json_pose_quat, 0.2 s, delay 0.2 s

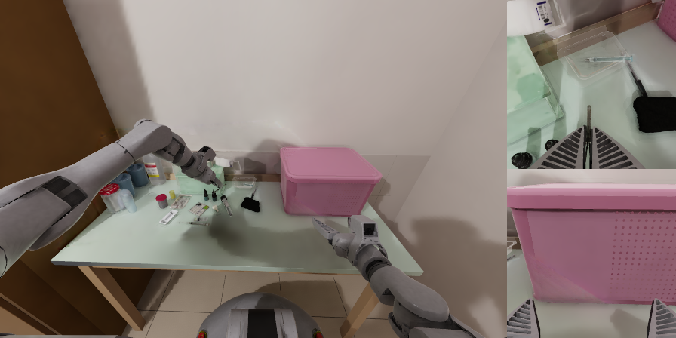R 331 -256 118, 94 0 -34, 0 -100 0, 118. L 547 189 117, 50 -30 -81, -52 -86 0, 5. Base. Camera -119 25 597, 86 0 -50, 0 -100 0
{"right": {"position": [0.331, -0.256, 0.118], "rotation": [0.002, 0.819, 0.001, 0.574], "gripper": 0.118}, "left": {"position": [0.547, 0.189, 0.117], "rotation": [0.083, 0.917, -0.256, 0.293], "gripper": 0.005}, "base": [0.000, 0.000, 0.000]}

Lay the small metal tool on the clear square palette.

{"right": {"rotation": [0.003, 0.819, 0.001, 0.574]}, "left": {"position": [0.513, 0.271, 0.109], "rotation": [0.066, 0.930, -0.210, 0.293], "gripper": 0.000}}
